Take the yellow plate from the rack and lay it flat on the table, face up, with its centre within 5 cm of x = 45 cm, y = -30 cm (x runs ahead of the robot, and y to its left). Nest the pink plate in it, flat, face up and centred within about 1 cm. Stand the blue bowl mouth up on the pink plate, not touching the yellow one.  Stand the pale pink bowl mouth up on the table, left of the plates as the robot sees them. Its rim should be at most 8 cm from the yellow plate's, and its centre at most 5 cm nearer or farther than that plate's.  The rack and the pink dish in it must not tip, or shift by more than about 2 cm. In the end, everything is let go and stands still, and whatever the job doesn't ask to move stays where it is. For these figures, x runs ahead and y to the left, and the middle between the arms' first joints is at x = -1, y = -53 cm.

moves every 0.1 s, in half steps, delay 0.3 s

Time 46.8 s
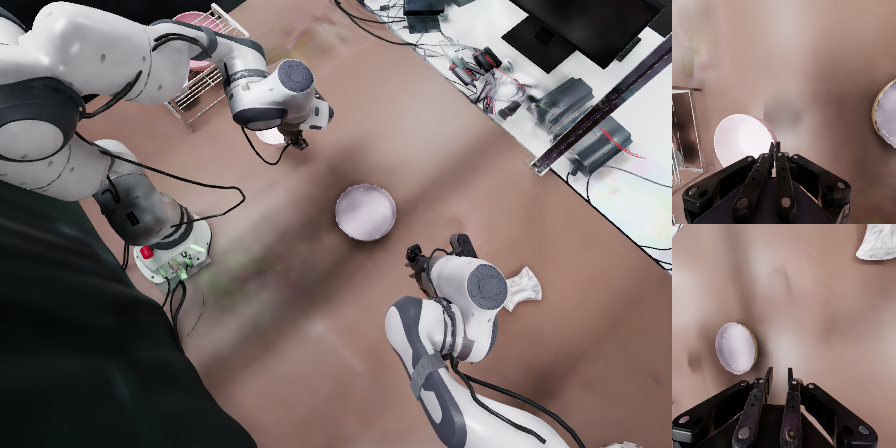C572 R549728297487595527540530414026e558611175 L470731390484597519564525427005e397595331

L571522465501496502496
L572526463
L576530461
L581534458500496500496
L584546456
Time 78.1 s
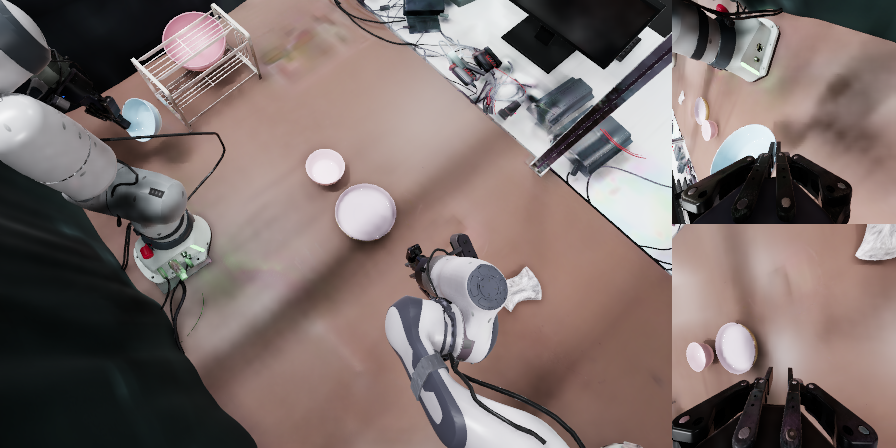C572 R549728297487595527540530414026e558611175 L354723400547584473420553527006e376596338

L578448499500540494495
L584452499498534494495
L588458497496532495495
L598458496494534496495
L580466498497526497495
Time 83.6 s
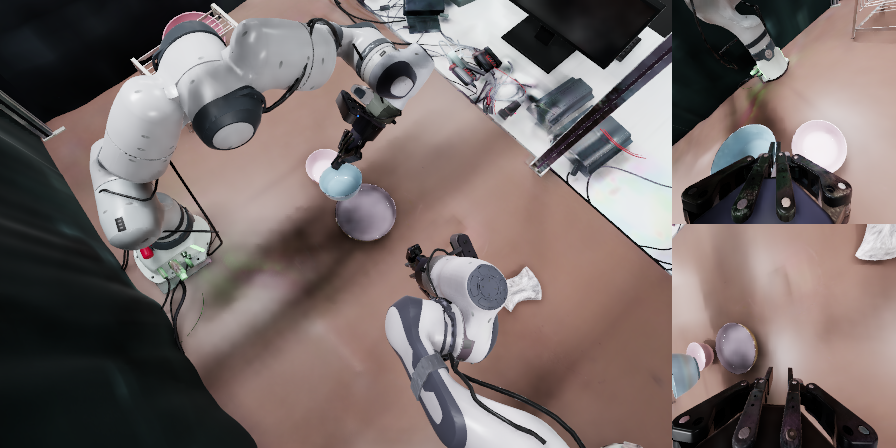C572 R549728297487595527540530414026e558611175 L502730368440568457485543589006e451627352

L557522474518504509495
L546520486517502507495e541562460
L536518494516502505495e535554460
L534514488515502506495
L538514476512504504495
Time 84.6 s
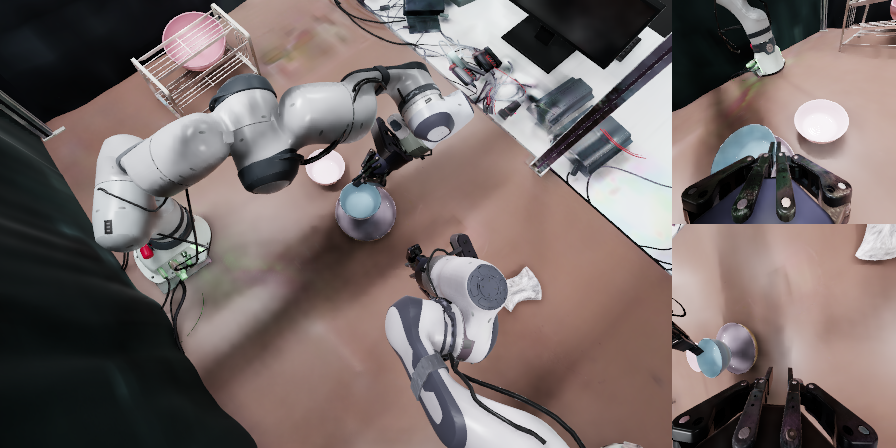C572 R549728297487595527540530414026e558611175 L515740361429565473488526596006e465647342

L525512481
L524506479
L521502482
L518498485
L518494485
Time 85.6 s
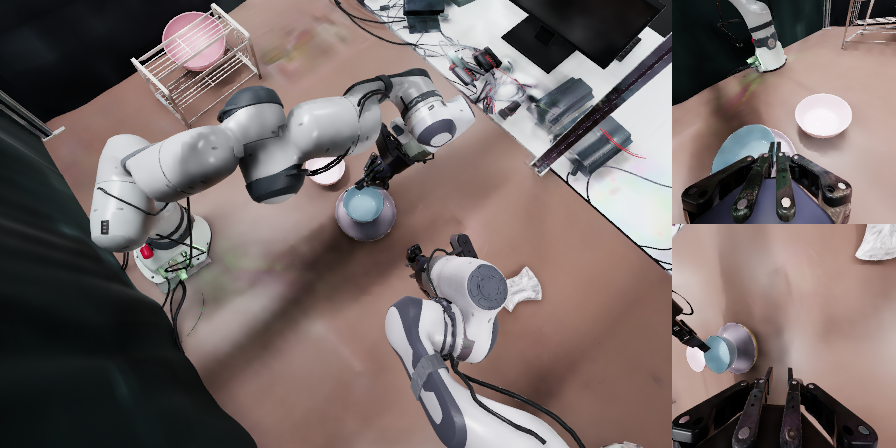C572 R549728297487595527540530414026e558611175 L517743360430565472486525596006e467651340

hold
L499502503
L497502503
hold
hold
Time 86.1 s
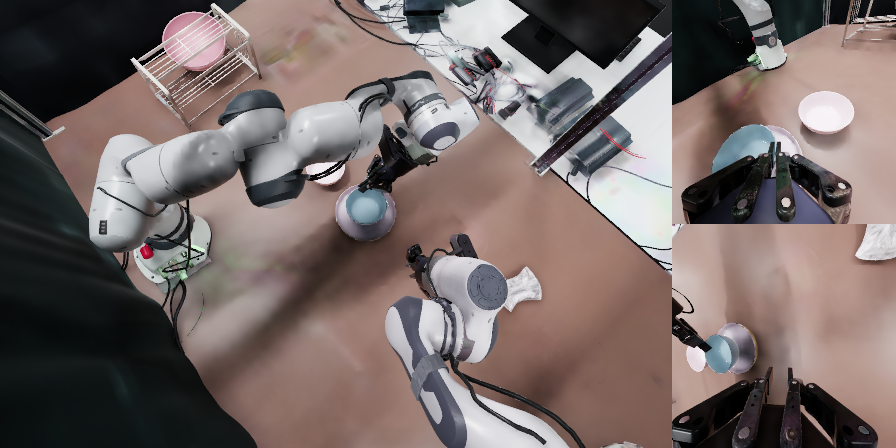C572 R549728297487595527540530414026e558611175 L518742359430566474487525596006e467651338

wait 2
L502514499497502499495
L502528499496504495495
L504540499496504495495
L504548499
L504540499e507518485
L504528499e507516483
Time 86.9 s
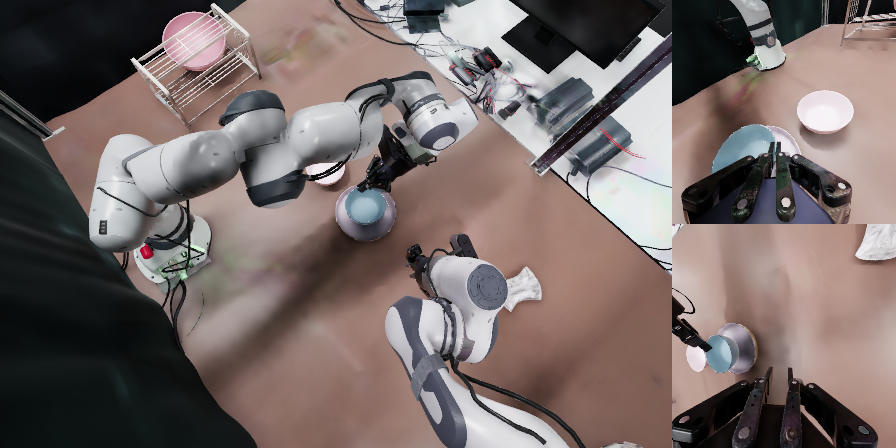C572 R549728297487595527540530414026e558611175 L518744359430566474488526596006e468652338

L505516502
L505508502
L504504501
L504504501
L504506501
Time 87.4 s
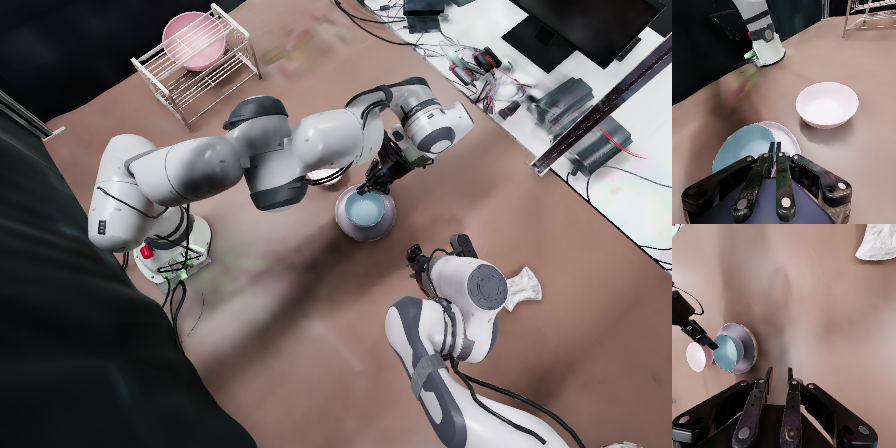C572 R549728297487595527540530414026e558611175 L518748359430566472488528595006e468655337

L503506501
L501506502502500499524
L499504503500500500524
L498504501500498500524
L498502501500498500514
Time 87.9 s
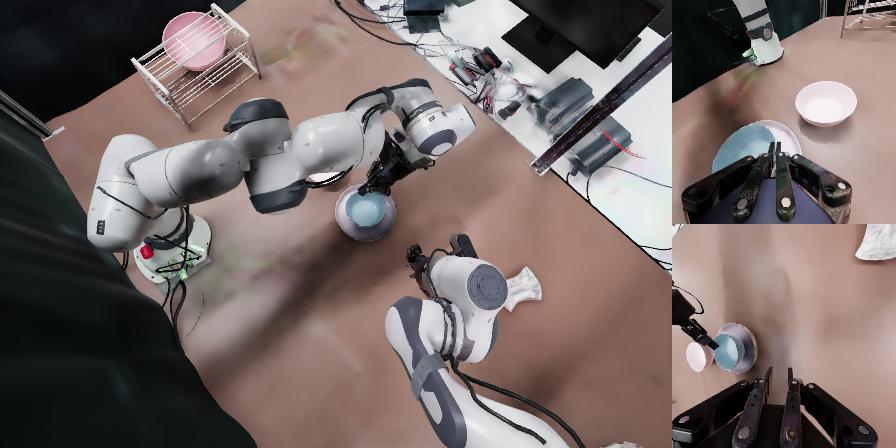C572 R549728297487595527540530414026e558611175 L519748359431567474490527596006e469655336

hold
hold
hold
hold
hold
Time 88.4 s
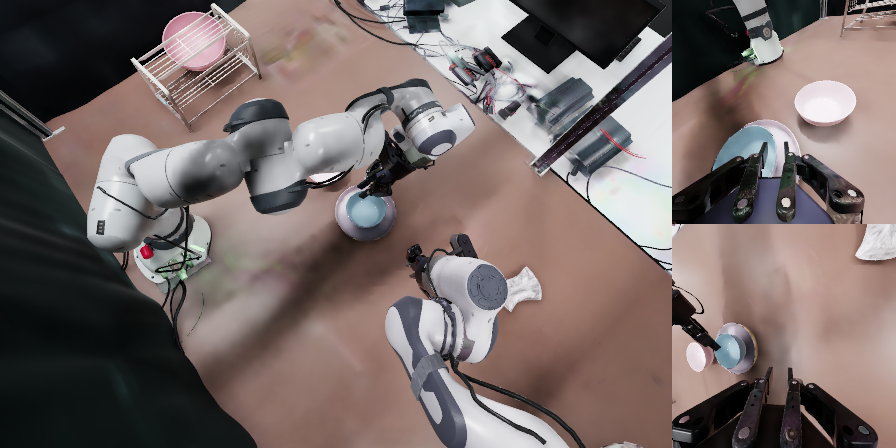C572 R549728297487595527540530414026e558611175 L519749359431567474489526596030e468652336

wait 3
L504466501
L511432502
L518386504504500488500
L523346507511500475500
L514368504509500478500
L499406496506500485500e467412465
L483454493e478450474
L480494496
L486512496
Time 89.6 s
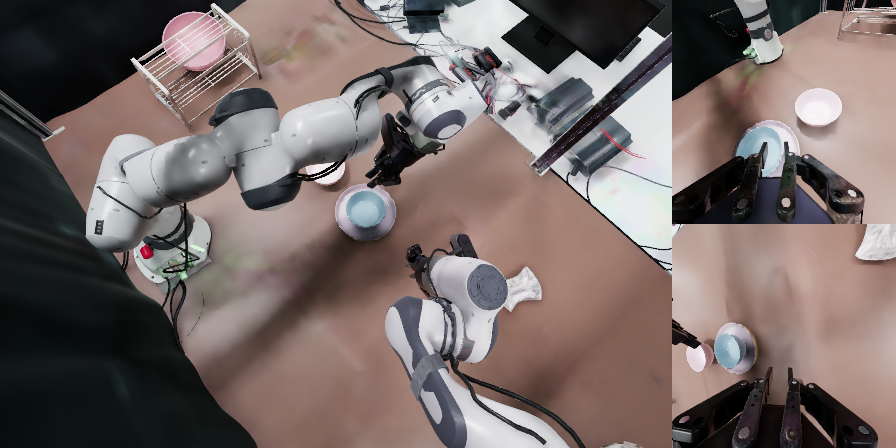C572 R549728297487595527540530414026e558611175 L524728360440576476491524597030e465644334

L491512499
L496502501
L501496502
L503492503
L503492503
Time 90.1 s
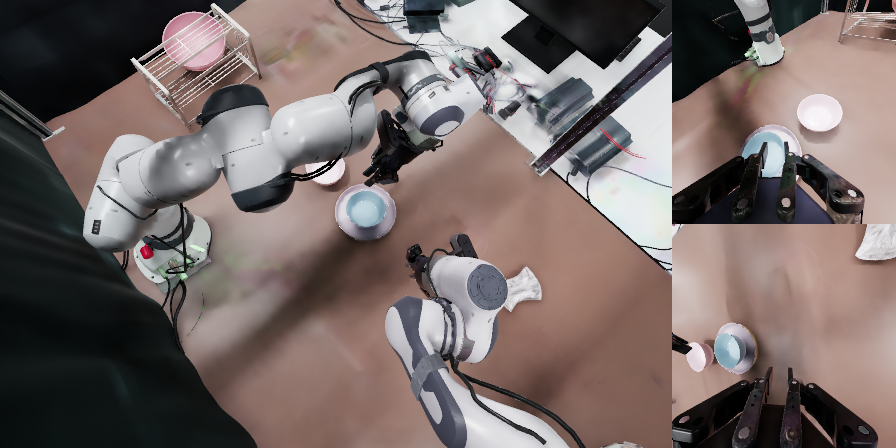C572 R549728297487595527540530414026e558611175 L522730360439575476491524597030e463639331

L503492501
L503494501
L503494501
L503496501
L503496501
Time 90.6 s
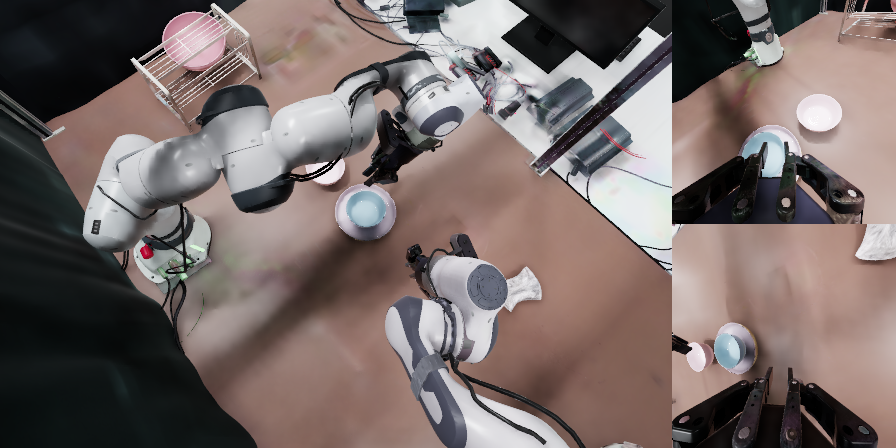C572 R549728297487595527540530414026e558611175 L522730360439576476492524597030e463639331

hold
hold
hold
hold
hold
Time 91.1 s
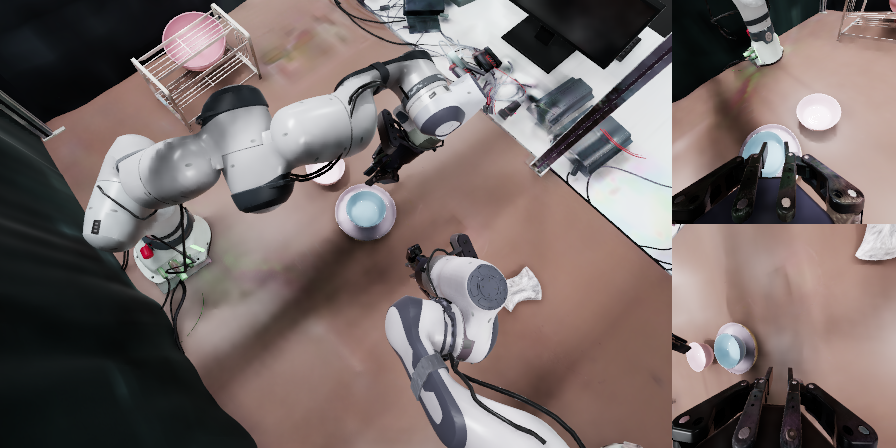C572 R549728297487595527540530414026e558611175 L522729360439576476492524597030e463639331

hold
hold
hold
hold
hold
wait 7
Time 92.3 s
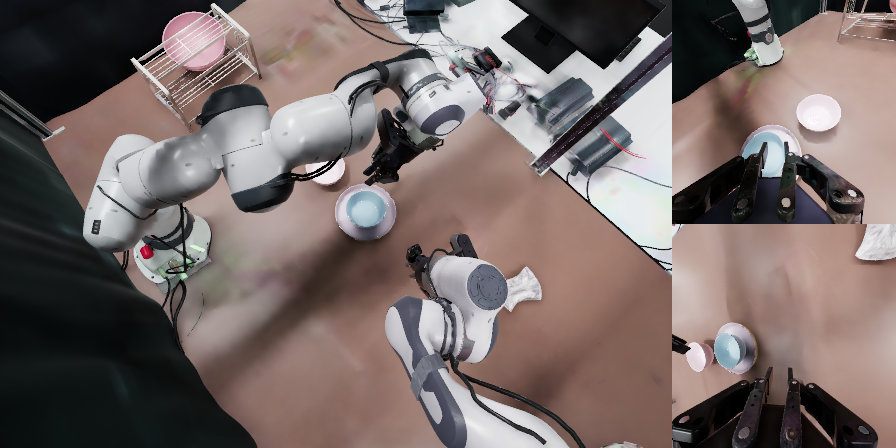C572 R549728297487595527540530414026e558611175 L522729360439576476492524597030e463639331

hold
hold
hold
hold
hold
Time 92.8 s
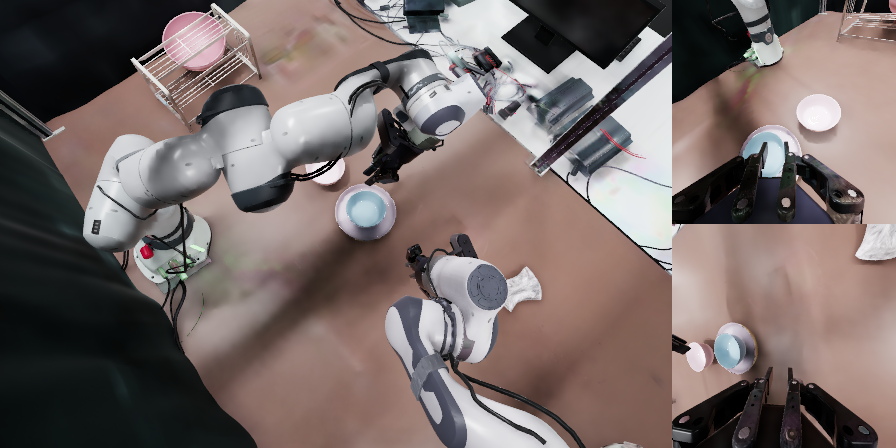C572 R549728297487595527540530414026e558611175 L522729360439576476492524597030e463639331

done
